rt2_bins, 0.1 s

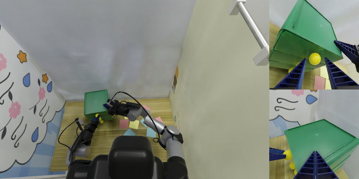R 467 216 222, 32 90 -30, 94 -34 0, 4. L 385 271 190, 92 -14 -35, 14 -73 66, 49. Camera 38 -48 1266, 48 3 -88, 2 -100 -2

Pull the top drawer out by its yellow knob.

0 129 129 132 129 127 128 247 127 128 129 128 128 128 138
